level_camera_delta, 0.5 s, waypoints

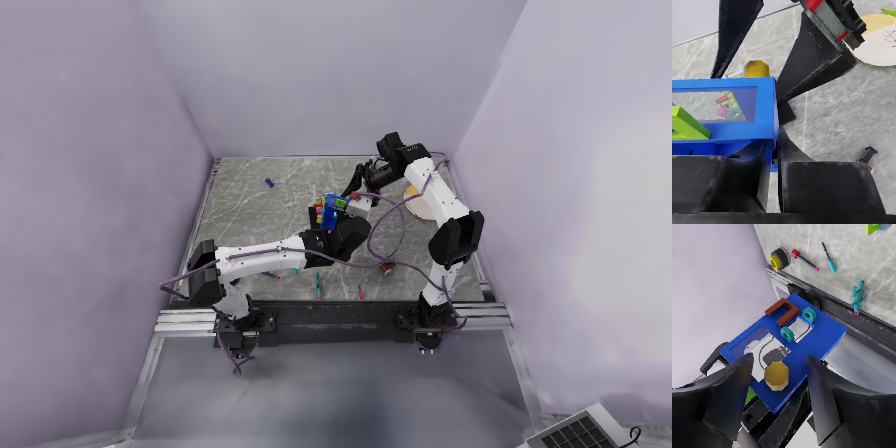R 52 651 492, -80 60 -7, 60 76 -26, 54. L 57 676 443, 24 31 92, 95 12 -28, 6. Camera 937, 1 85 53, 100 -2 0

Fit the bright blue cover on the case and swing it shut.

R502494496502501501499 L500500500500499500494
